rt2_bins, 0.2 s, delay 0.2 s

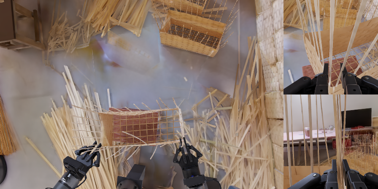R 437 -12 347, 93 36 -2, 35 -93 -8, 11. L 357 379 342, 67 -27 -69, -24 -96 15, 21. Camera 633 25 1263, -2 18 -98, 10 -98 -18

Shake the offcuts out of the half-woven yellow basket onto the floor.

0 109 149 114 131 106 125 255 112 149 112 130 107 127 255
